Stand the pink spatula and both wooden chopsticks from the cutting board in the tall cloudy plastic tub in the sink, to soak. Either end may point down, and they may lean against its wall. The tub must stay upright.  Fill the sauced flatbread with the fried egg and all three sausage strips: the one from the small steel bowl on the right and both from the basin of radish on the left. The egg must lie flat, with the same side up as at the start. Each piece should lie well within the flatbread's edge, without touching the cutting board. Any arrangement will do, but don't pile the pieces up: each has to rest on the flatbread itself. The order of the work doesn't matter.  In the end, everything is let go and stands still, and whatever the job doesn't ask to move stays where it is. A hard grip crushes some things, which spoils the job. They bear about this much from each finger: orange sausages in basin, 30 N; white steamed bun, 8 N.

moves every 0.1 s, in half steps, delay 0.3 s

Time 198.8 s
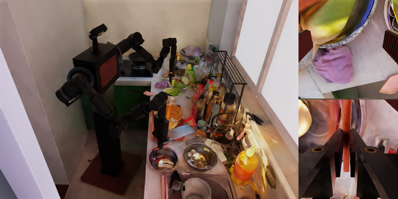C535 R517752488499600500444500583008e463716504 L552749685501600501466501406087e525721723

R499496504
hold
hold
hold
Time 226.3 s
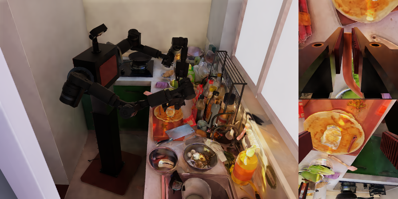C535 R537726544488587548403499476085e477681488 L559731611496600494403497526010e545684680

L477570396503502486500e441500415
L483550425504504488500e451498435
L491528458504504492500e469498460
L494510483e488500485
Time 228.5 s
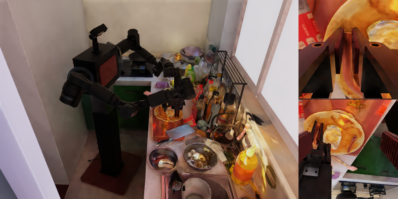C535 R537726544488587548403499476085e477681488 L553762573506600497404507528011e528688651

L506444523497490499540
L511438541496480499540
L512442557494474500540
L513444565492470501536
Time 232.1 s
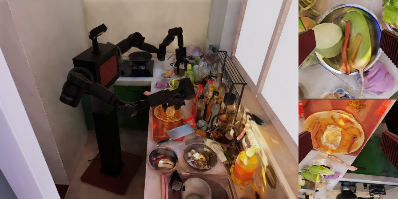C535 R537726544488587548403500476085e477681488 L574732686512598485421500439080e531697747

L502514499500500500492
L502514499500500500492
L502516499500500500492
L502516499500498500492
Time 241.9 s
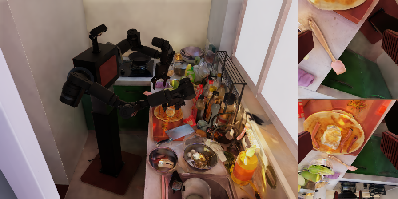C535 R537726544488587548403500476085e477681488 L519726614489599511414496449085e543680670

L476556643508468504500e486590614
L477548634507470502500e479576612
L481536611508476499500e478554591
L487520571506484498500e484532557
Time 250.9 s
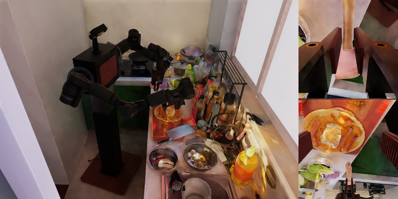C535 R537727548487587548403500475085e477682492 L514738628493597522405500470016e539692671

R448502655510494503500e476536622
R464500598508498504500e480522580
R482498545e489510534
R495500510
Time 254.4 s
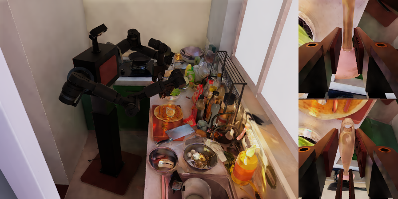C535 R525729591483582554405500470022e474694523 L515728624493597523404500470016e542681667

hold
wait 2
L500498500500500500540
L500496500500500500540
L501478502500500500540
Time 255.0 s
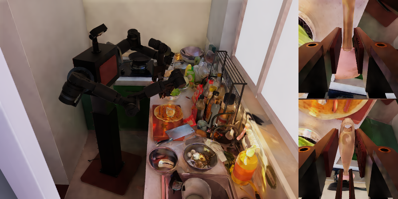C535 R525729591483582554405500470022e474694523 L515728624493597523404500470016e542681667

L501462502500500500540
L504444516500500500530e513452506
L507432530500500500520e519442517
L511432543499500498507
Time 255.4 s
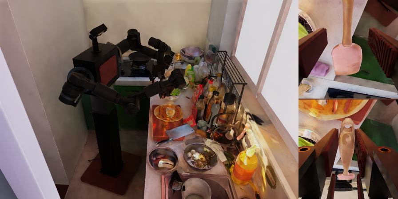C535 R525730590483583554405500470022e474694523 L515725625493597523404500470060e542679667

L512438551
L511456541
L507472525e514462533
L504486511e511470526
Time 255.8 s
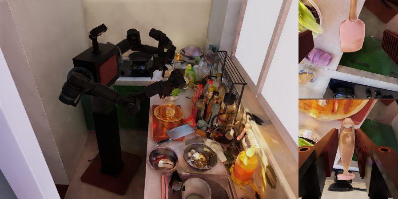C535 R525730590483583554405500470022e474694523 L517710633493597523405500470085e545669671

L504496505
hold
hold
hold
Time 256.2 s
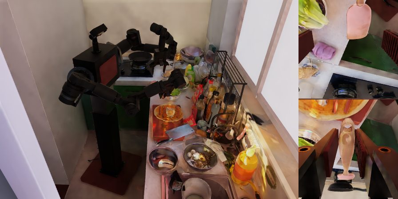C535 R525730590483583554405500470022e474694523 L518706636493597522405500470085e547664675

R506476470500508500490
R512450440500518500490
R518442427499520498490
R518442427501520497490
R517446430500520500490
R516448432500518500490
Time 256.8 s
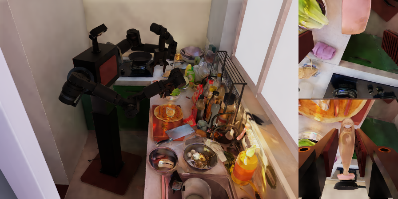C535 R526723583487583555402499478022e474693520 L518706637493597522405500470085e547664675

R513460453499512498490
R508474469499508498490
R503488486
R501496496
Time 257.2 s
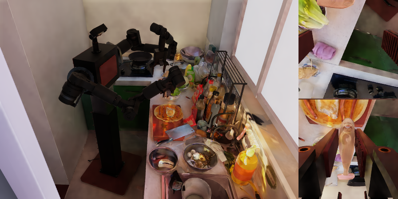C535 R530712567495583556400499493022e476692513 L518706637493597522405500470085e547664675

hold
hold
hold
R510504486499502498490e499502492
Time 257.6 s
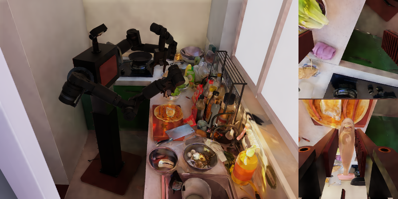C535 R530711566496583556400499494022e477691510 L518706637493597522405500470085e547664675

R534512447495506491490e500504470
R563520392489508481490e500504442
R584526333480512473490e498502413
R594524280470516470490e493496392
R592514232462516467490e485490376
R575498192453516466490e472486365
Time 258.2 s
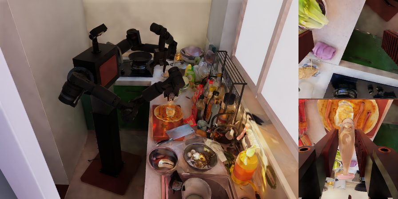C535 R539712551507585551401510497022e476691503 L518706637493597522405500470085e547664675

R551478160444514469490e462476361
R522480296464510483490e474482418
R501464293461510487490e469478422
R486432216441504483490e453466396
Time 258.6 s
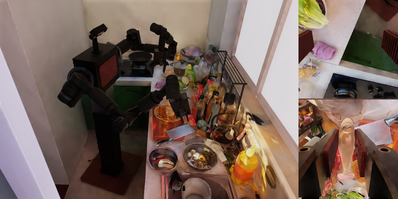C535 R558713485535592518407536496021e472688476 L518706637493597522405500470085e547664675

R486446303462508488490e466472429
R470434317461506493490e463468435
R450400269444502497490e450454420
R433374258440508499490e445446420
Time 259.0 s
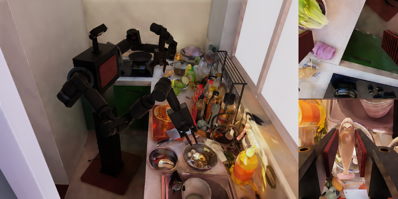C535 R557704445544589490410543489022e465683459 L518706637493597522405500470085e547664675

R432378308447506500490e451452437
R442404364460506502490e460464455
R464440424477504502490e476478475
R485476471492500501490e492492490
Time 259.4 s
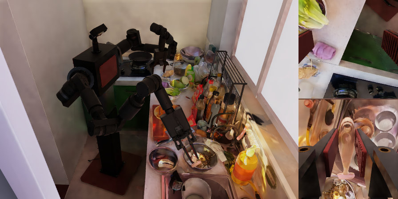C535 R547684402545579458411538474022e457675446 L518706637493597522405500470085e547664675

R496496495
hold
hold
hold
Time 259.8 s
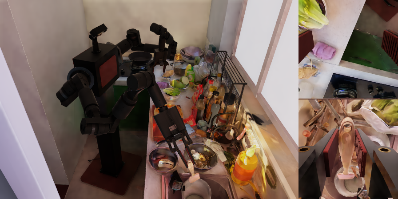C535 R540673388544572446410533471022e452670441 L518706637493597522405500470085e547664675

hold
R509522501503504501490e506506506
R529584504506512506490e516524522
R551658518509520512490e530546542
R564714536506524517490e540562562
R564744558497522522490e547568581
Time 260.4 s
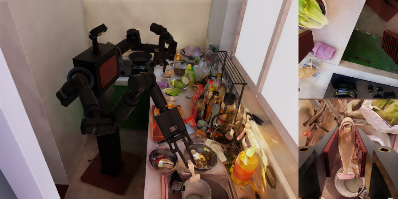C535 R542677388542573446409533473021e453673442 L518706637493597522405500470085e547664675

R556744578487516524490e544568592
R547716587482508519490e539560594
R539674590478498515490e530552589
R531618574477494508490e520536572
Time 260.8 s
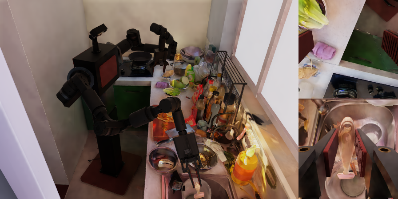C535 R556727397521577439402521493021e461686457 L518706637493597522405500470085e547664675

R520570550485494505490e513520546
R509526520494496502490e507506519
R502504506
hold
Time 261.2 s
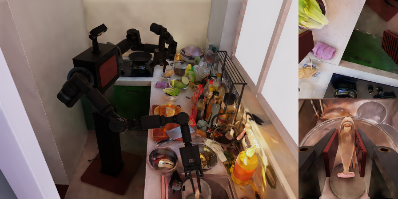C535 R561754411516569430401513490021e466694470 L518706637493597522405500470085e547664675

hold
hold
hold
R498494501500500500518
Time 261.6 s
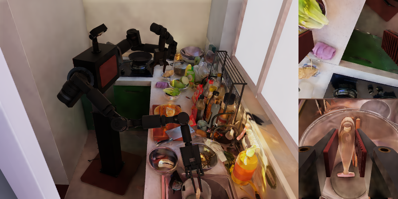C535 R563755412517568429402513488021e466694472 L518706637493597522405500470085e547664675

R499490504500500500518
R498474513500500500515
R495462521
R494440530
R491422535
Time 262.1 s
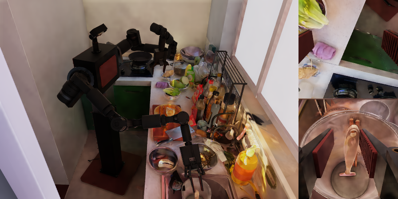C535 R562752413517568429401513489038e466694471 L518706637493597522405500470085e547664675

R493412539500500500540
R494408541500500500540
R497430533500500500537
R497454522499500498518
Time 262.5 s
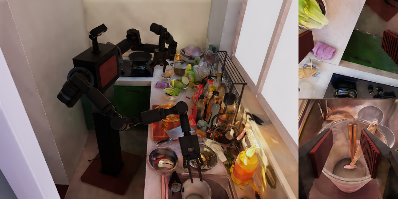C535 R560738420516568429401512489048e467691471 L518706637493597522405500470085e547664675

R500478511499500498507
R501494502
hold
hold
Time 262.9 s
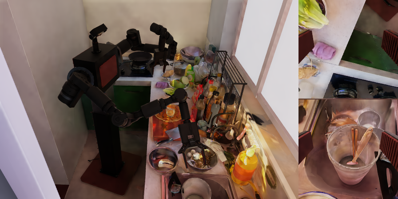C535 R559727425517568429401513489084e469687472 L518706637493597522405500470085e547664675

hold
hold
hold
hold
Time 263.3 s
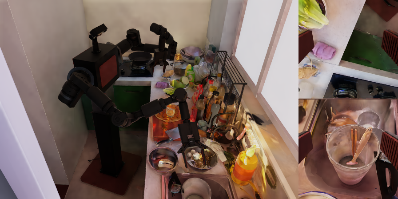C535 R559727425517568429401513489084e469687471 L518706637493597522405500470085e547664675

hold
hold
hold
hold
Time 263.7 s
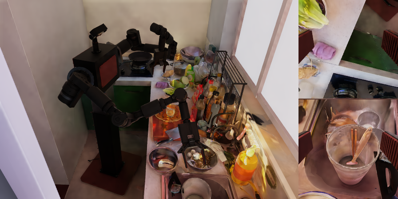C535 R559727425517568429401513489084e469687471 L518706637493597522405500470085e547664675

hold
hold
hold
hold
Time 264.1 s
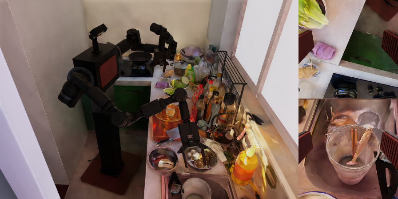C535 R559727425517568429401513489084e469687471 L518706637493597522405500470085e547664675

done
